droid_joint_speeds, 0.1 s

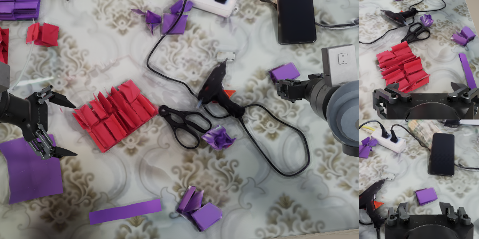R joints -43 27 -2 127 109 -41 65, 454 -258 105, 56 1 -83, 6 -100 2, 63. L joints 29 -29 4 -99 -13 26 82, 392 196 98, -8 -59 -81, -99 -2 11, 103. Camera 107 19 925, 33 -4 -94, -11 -99 0

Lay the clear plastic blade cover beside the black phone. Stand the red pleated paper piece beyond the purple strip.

[0.69, 0.36, -0.50, -0.37, 0.46, -0.02, 0.49, 0.40, -1.09, -0.29, 1.17, 0.44, -0.04, -0.39, 0.21, 0.00]
